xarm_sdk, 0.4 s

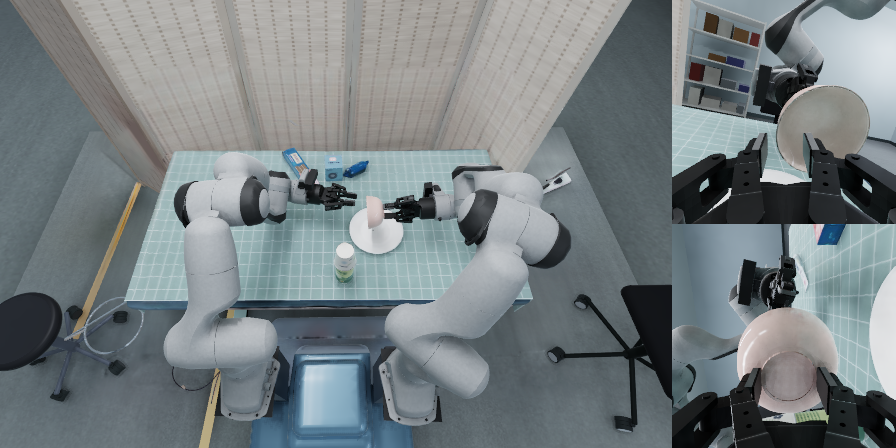R 485 -186 167, -3 99 -13, -4 -13 -99, 47. L 542 -59 152, -17 -98 5, -95 18 25, 32. Camera -170 -20 1188, 51 1 -86, 3 -100 0
right.set_servo_cartesian([485.4, -186.0, 166.6, -97.3, 2.8, 1.6])
right.set_gripper_position(465)
left.set_servo_cartesian([542.3, -58.9, 152.3, 79.8, -75.1, 0.1])
left.set_gripper_position(317)

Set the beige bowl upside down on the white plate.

right.set_servo_cartesian([487.2, -180.7, 157.9, -112.1, 2.6, 1.0])
right.set_gripper_position(64)
left.set_servo_cartesian([547.0, -30.5, 153.2, 79.0, -75.1, 0.7])
left.set_gripper_position(315)
